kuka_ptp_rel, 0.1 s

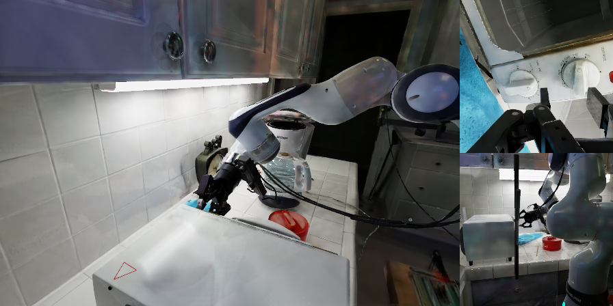R joints -20 33 12 -95 62 101 -18, 662 119 135, 2 93 -36, 31 34 89, 38. Camera 394 537 492, 39 -85 -34, -90 -43 3

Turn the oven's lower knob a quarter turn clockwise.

PTP_REL {A1 0.01, A2 0.50, A3 -0.20, A4 0.18, A5 0.02, A6 -0.14, A7 3.40}
GRIP(37.7)
